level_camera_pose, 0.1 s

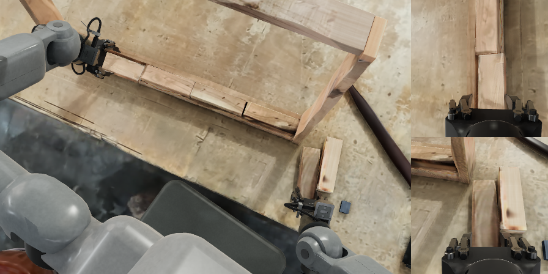R 285 1291 173, 10 84 54, 98 0 -18, 50. L -265 1248 543, 30 92 24, -34 34 -88, 64. Camera 1310, 0 97 25, 100 0 0
R571823293510584554598500482050 L434812386530592524466534412064

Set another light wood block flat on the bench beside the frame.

R571822293510584554598500482009 L435812388530592524466534412069
